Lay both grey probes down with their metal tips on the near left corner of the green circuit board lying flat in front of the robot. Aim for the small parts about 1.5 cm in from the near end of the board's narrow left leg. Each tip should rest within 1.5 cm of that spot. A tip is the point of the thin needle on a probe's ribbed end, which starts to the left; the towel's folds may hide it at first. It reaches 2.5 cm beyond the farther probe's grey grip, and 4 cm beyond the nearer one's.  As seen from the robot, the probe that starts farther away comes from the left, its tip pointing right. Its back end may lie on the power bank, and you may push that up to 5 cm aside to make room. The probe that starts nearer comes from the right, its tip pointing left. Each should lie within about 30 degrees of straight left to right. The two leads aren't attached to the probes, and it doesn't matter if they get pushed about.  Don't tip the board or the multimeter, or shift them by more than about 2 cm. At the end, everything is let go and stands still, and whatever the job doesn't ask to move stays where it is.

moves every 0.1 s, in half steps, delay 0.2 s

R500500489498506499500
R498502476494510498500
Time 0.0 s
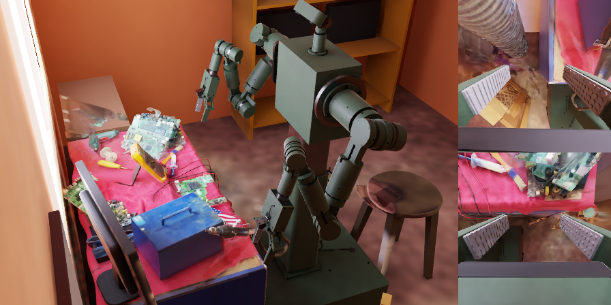C534 R473792746473596492465498594086e516779767 L530791531473596489465501594086e585774547

R498504448487520495495e501500479
R499506427483530494495e503500463
R497508403478540490491
R497510380473548488494
R499512370471550485491
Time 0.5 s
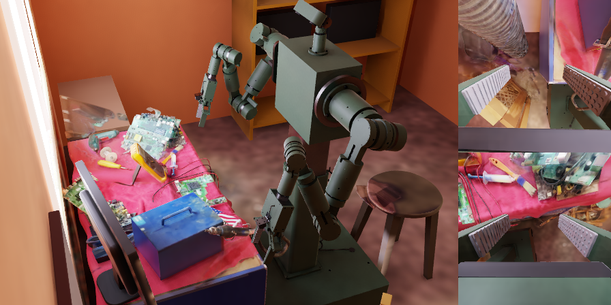C534 R473794733475596487486510599081e517779760 L530791531473596489465501594086e585774547

R500512368473552481494
R498512367473552480493
R495512370473552480500
R492512371476552478500
R490512371477552476500
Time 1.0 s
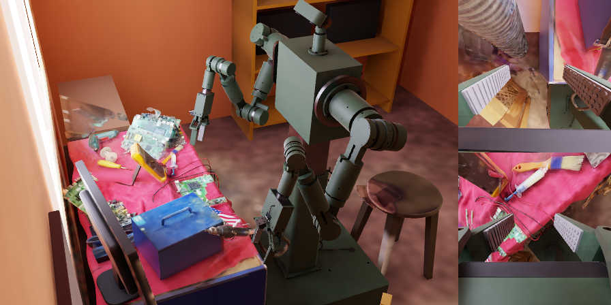C534 R471797697480594473540533586069e526777736 L530791531473596489465501594086e585774547

R488512372479552477500
R486512371479550475500e501474458
R482512370480550473500e484474468
R475512378482550474500
R474512375484550475509
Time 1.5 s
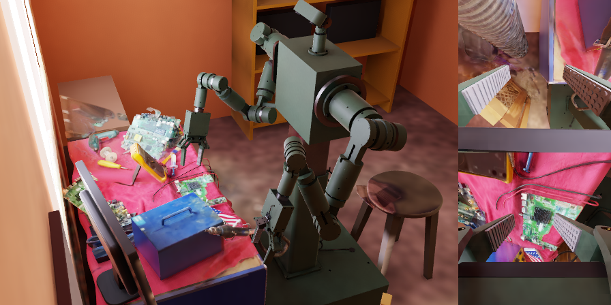C534 R466800661484591462584533544069e530769719 L530791531473596489465501594086e585774547

R472512374484550473509
R470516378484546473513e448458479
R466520383488544474510e436454487
R460530411493528485508
R461532426496512494505
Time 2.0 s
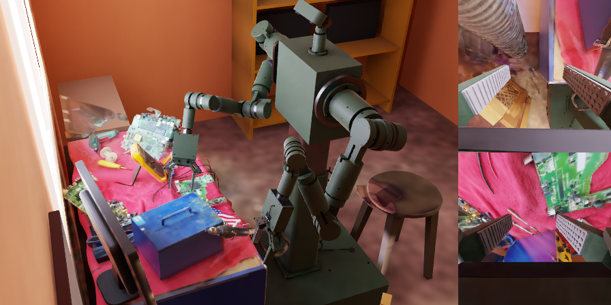C534 R458805626487588455599511493077e523758710 L530791531473596489465501594086e585774547

R472528454500506496500
R483516477e465472502
R491508490e480490508
R495502502
hold
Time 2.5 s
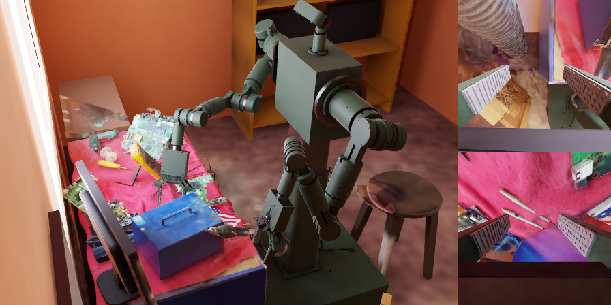C534 R450812612488588454598505483081e512747707 L530791531473596489465501594086e585774547

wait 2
R499502497500498500493
R495504496500498500493
R489510494502498501470
R488516493502496501474
R491516497502496501479
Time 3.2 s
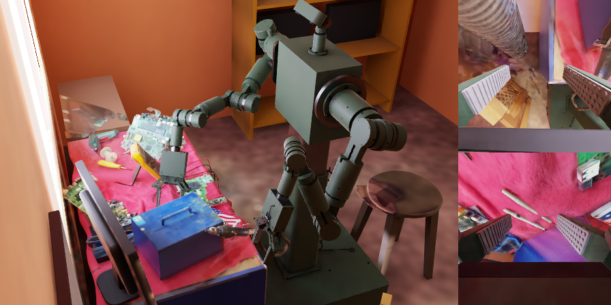C534 R449813611488588454599505484066e510746707 L530791531473596489465501594086e585774547

R495518496e483486505
R497516497e487492506
R494514504
R500508500
hold
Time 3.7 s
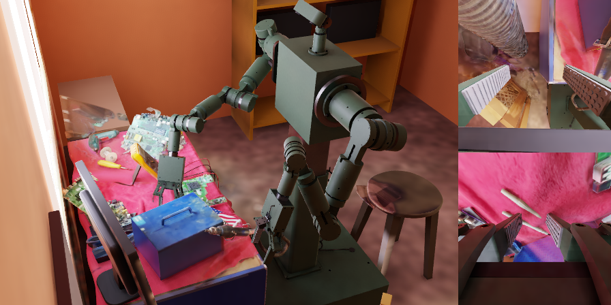C534 R448818610489588455599506486045e507742707 L530791531473596489465501594086e585774547

R505500504504492501490
R512498509506484502490
R514496507507478505485
R516498508508474507493
R518498509510474508491
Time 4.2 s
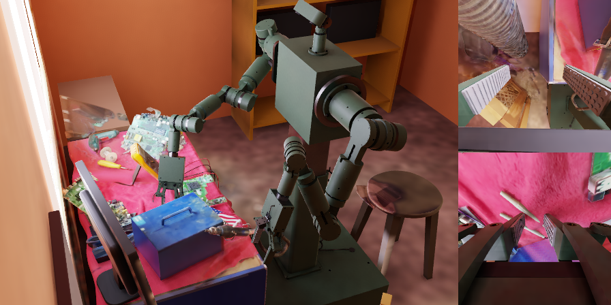C534 R449818612491590457600508495033e507741706 L530791531473596489465501594086e585774547

R521498508510474508495
R518498504506478507494e496498505
R514502503504482506500e495502507
R504504506502490505490
R502502501500500500491
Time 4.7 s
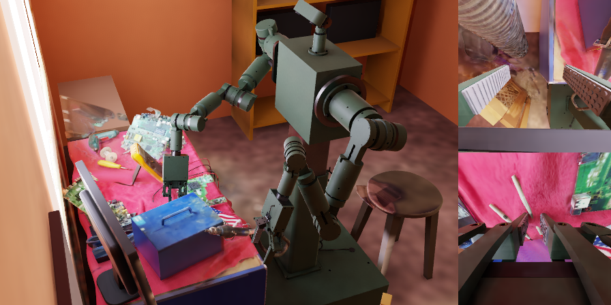C534 R455818614495593462597514522021e506738705 L530791531473596489465501594086e585774547

R500502500500500500482
R498500499500500500488
R500500500500500500490
R500498500500500500490
R500500500500500500490
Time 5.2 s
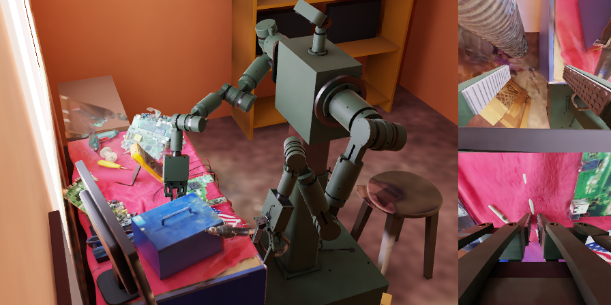C534 R455818614494592462596515522010e506740706 L530791531473596489465501594086e585774547

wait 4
R498500512
R495498526
R491482535
R490464539
R519458554501494498490
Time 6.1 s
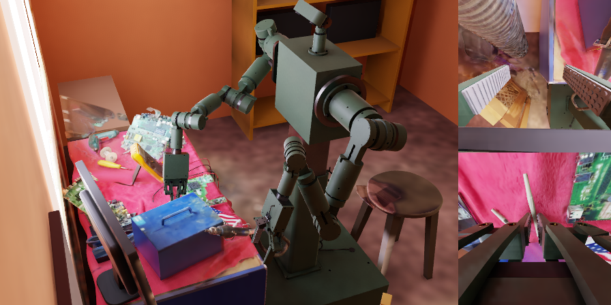C534 R454816619495593463596515523010e506745710 L530791531473596489465501594086e585774547

R547458570503486497490
R566470582504480495490e504556553
R580480589504478495490e510558555
R581490592503478497490
R585492589502478494490
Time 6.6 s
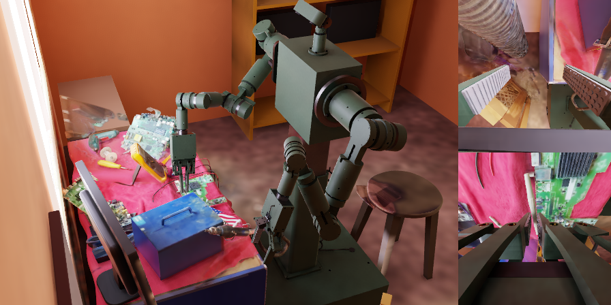C534 R468806639503594466593510536010e507757721 L530791531473596489465501594086e585774547

R576510573502486494490
R565526556499492497490
R544526536
R525520518
R512510509
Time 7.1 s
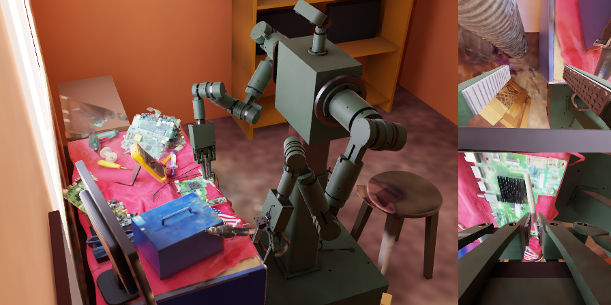C534 R485809656510594467588507548010e515770731 L530791531473596489465501594086e585774547

R504502501
hold
hold
R500502500498502499490
R501506498496504499490
R500514496493510495490
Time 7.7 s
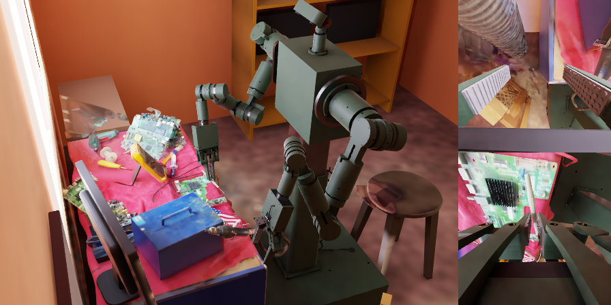C534 R488811658510594466588507547010e519773734 L530791531473596489465501594086e585774547

R500520494489516494490
R501524496491512497490
R501528498492508497490
R500522500497504497490
R502514501
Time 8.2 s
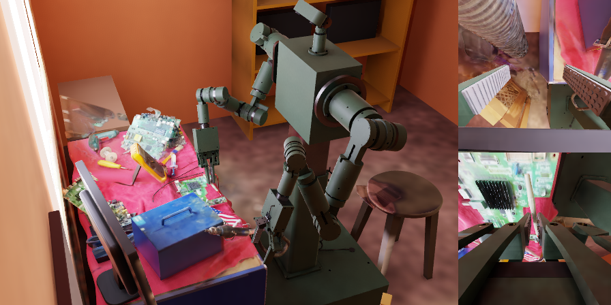C534 R488815657510591459592507539010e523776737 L530791531473596489465501594086e585774547

R500506500500500500514
R500502500500500500512
R500500500500502500510
hold
hold
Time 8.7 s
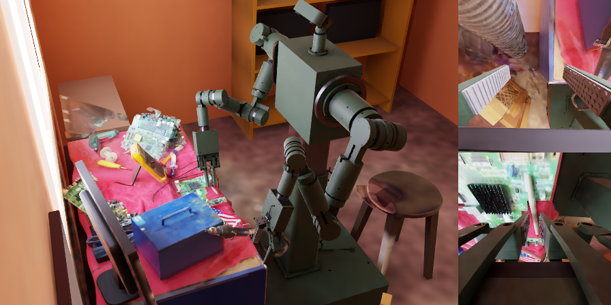C534 R488818657510590459593507537018e524777738 L530791531473596489465501594086e585774547

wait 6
R500488500 L497488503502498501500
R500474500 L493476506
R496448494497500501505 L484448515507496505495
R493426491497502501505 L476424523512492507495
R465442457497518501518 L454420549516484508491
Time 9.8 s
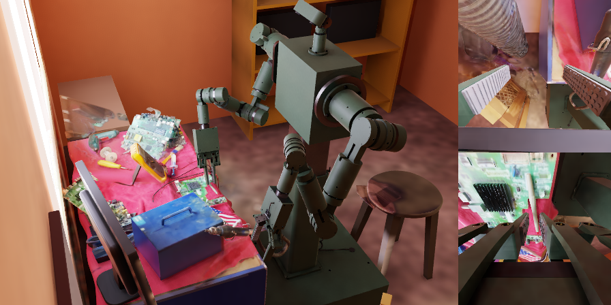C534 R488812657510590458593507537020e522775735 L529785533473596491463498593086e578770550

R439464422496534500517 L437422573520480509494
R433484411492538499529 L428454591523478506491
R426496405489540500520 L422486601525476503495
R426502405490540498529 L423498604523476500492
R426502405488540498520 L426502603522476499495
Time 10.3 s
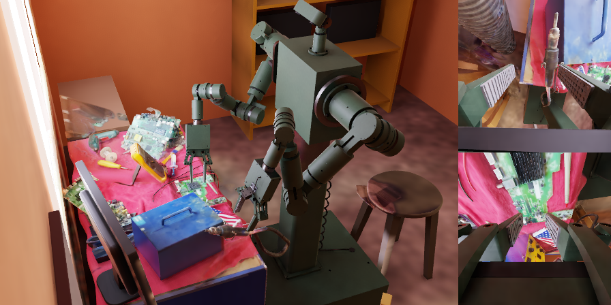C534 R474803639498588452599508510046e518768726 L515771551468595503447480582072e559759561

R422510412488534498525 L428502603523476500491
R420518417490528498516 L427502605524476498496
R425526436494516498512 L426504603523476496492
R436532455498504499506e451446484 L429504602523476496495e494484540
R453524476e462460492 L440502587520480497493e495488519
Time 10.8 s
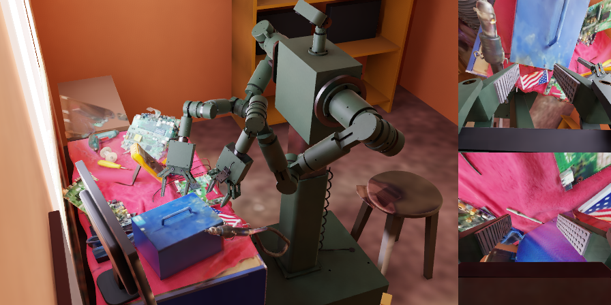C534 R452806615483583446597505477079e514759716 L493771579466593516429464560060e555755582

R471514492 L448502571516484497500
R488506493 L466500547510490497500
L483500528505494498500e496498488
L491500512e499504480
hold
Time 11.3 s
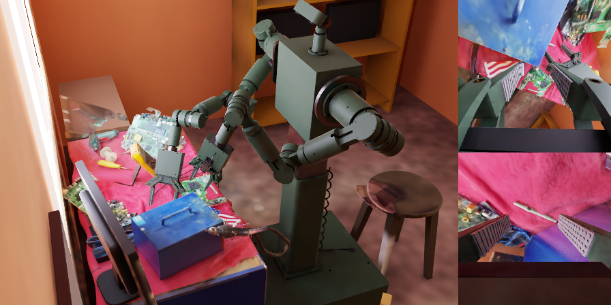C534 R443811609482582446597505476081e507750713 L479771600466590525419458541052e553751589

hold
hold
R495502502500502500496
R490504505
R484512498502502501483
R478520490502502501484
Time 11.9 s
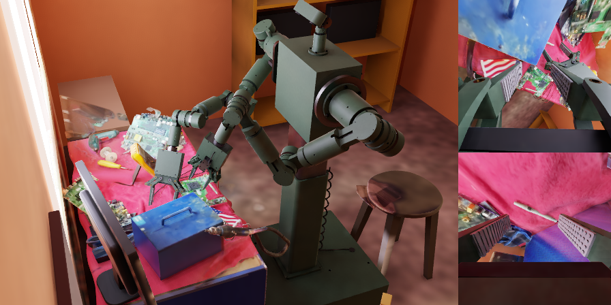C534 R442811610482582446597505475080e506749713 L479771600466591525419458541052e553751587

R484522486500500500486
R491524484
R497522490
R499516497
R500510500
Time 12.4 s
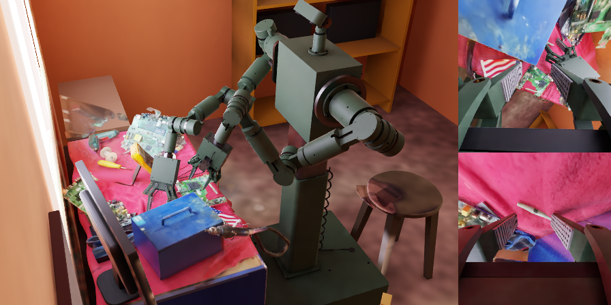C534 R438817606481582447596506474060e505744710 L479771600466591525419458541052e553751587

R500504500
R504500506504496500486
R511496510506490500486
R516496510508486503480e488494508
R517498513509484503492e487490506
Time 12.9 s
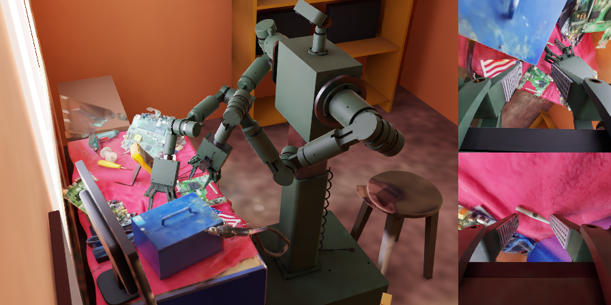C534 R439818607482584448597506477050e505742709 L479771600466591525419458541052e553751587

R515500516511484504488
R520498514512482502493
R524498511511482504491
R523498508511482506495
R523500506509482503494
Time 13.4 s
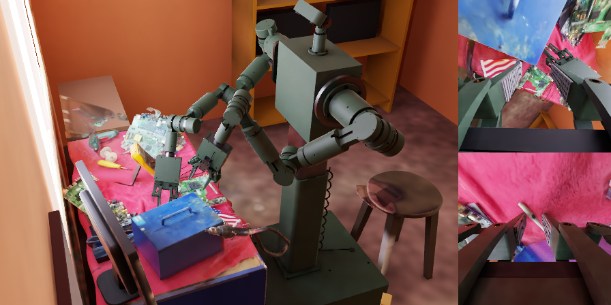C534 R445818611488588455599511496027e503740709 L479771600466591525419458541052e553751587

R521498506509484503500
R518500504507488505500
R515502501505490504500
R510504502504494501490
R502500501502498501490
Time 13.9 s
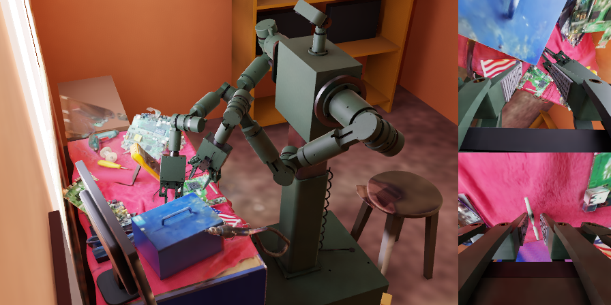C534 R451818613491591460598515511022e504738707 L479771600466591525419458541052e553751587

R500500500500500500481
R500500500500500500489
R500500500500500500490
R500500500500500500490
R500500500500500500490
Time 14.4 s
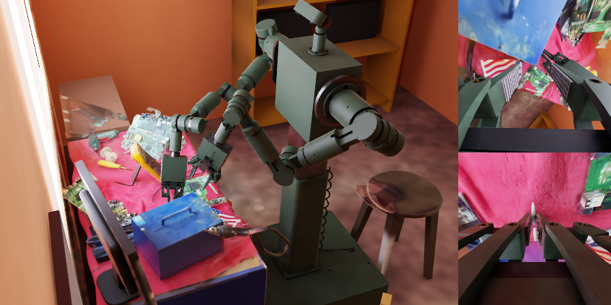C534 R451818613491592461598515512010e504739707 L479771600466591525419458541052e553751587

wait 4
R497500514 L495504507
R496498528 L490510511
R495480537 L479520522499496497495
R496460541 L469530533497492497495e497502484
R511446547500524496490 L457540548498490495491e494500481
R530440552499546491490 L448550553496490494495
R537448545497548490490 L447554557496490494491
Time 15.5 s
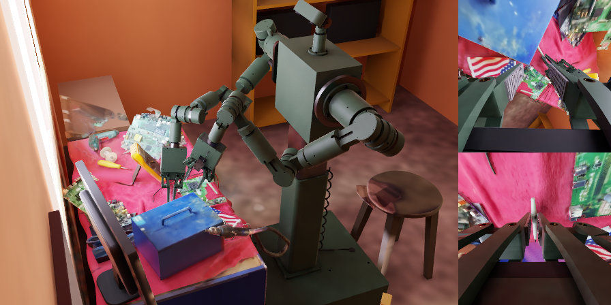C534 R451811622490592462599514508010e503746714 L472777606466591522417460538046e553751587

R538460542497550490490e521532512 L447558557498490495495
R528474527498534493490 L461556541499494497495e490488488
R515486516499518497490 L475554523e491498471
R508494507499510497490 L480548508
L486542508
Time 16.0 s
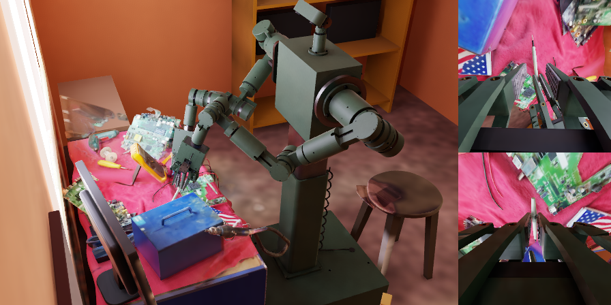C534 R460800633482592466594506466010e507756719 L458793620468593518413464532035e550747587

L492532505
L495520502e495498479
Re489496507 L497510501e495496479
Re489496507 L499502497
hold
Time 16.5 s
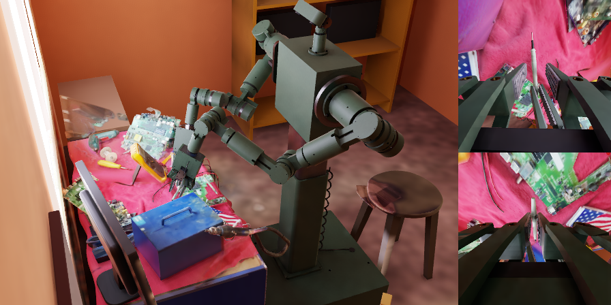C534 R460800633483592466594505466010e508756719 L456801622468593518412464532035e550748585

hold
hold
hold
hold
hold
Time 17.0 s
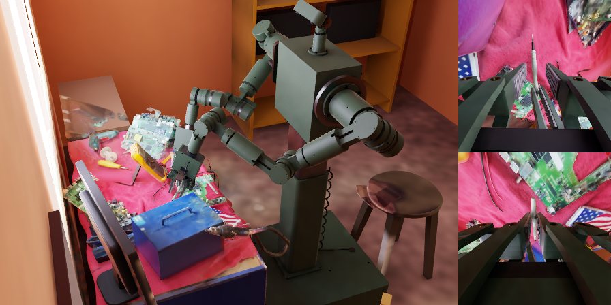C534 R460800633483592466594505466010e507756719 L456801621468593518412464532035e550748584

hold
L500506500500498500484
L500512500500498500484
L503508499500500500474
L503502499500500500486e497498490
L500500500498502499492e497496490
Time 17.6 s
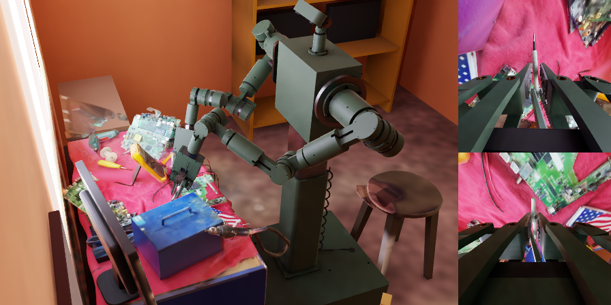C534 R460800633483592466594505465010e507756720 L456802622468593517412464531010e550748584

L498500499498502499492
L500500500500500500492
hold
hold
hold
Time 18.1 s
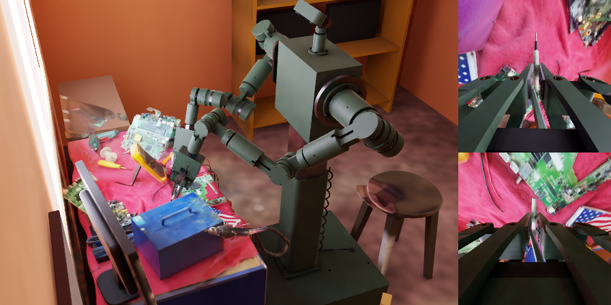C534 R460800633483592466594505466010e507756720 L456802622468593517412464531010e550748583

hold
R500500500500500500516
R500500500500500500516
R500500500500500500514
R500500500500500500506
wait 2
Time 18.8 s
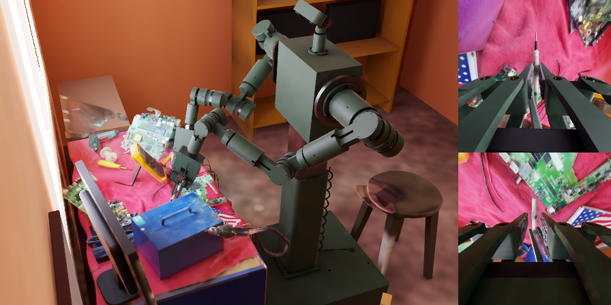C534 R460800633483592466594505466023e506756720 L456802622468593517412464531010e550748583

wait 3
R500488504
R503474510
R515462533500500500508 L508500501496510500492
R525454558500500500508 L514500503491520501492
R534480587500500500513 L530500507484540503492e496500471
R542506611500500500509 L546500508478560502492e496500464
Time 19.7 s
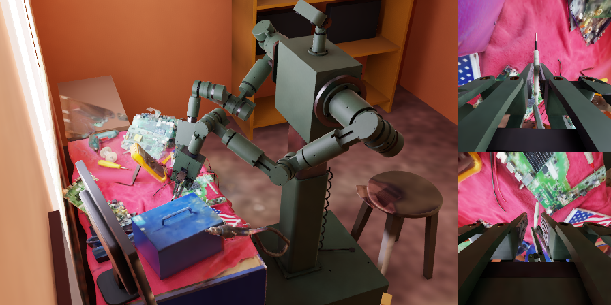C534 R463793639483593466594505466026e507758722 L457802622469594516414465537010e549748582

R541512620500500500512 L551500506475568504492
R534510621500500500509 L554500509475572504492
R527506623498500499512 L557502508475574499492
R522506625500500500509 L559502509475576499492
R517502628500500500511e528532557 L561502508479576499492
